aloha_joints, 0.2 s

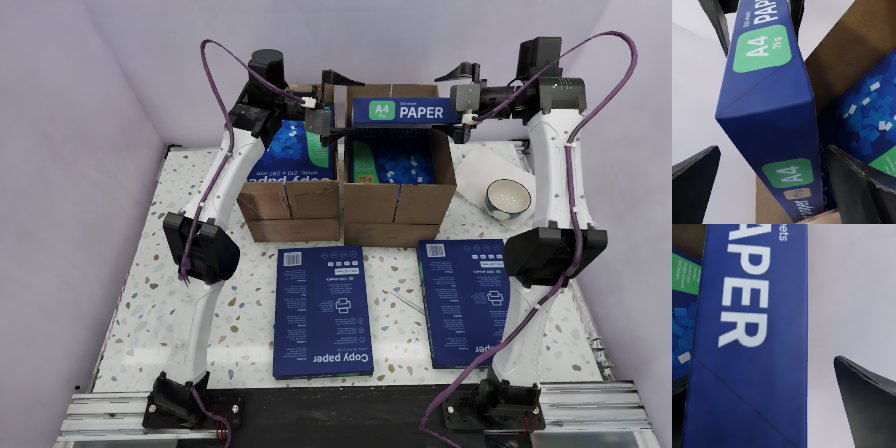R joints -4 129 150 -67 -64 -98, 530 -199 346, 37 88 -32, 62 2 78, 87. L joints -19 141 150 -21 72 67, 527 -36 342, -2 -100 -6, -56 7 -83, 86. Camera -80 -1 851, 54 1 -84, 0 -100 -2
[-0.326, 2.454, 2.622, -0.367, 1.261, 1.172, 0.99, -0.073, 2.244, 2.624, -1.177, -1.114, -1.717, 1.00]

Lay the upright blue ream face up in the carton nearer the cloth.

[-0.293, 2.349, 2.561, -0.539, 1.276, 1.439, 1.00, -0.144, 2.184, 2.608, -1.238, -1.076, -1.755, 1.00]
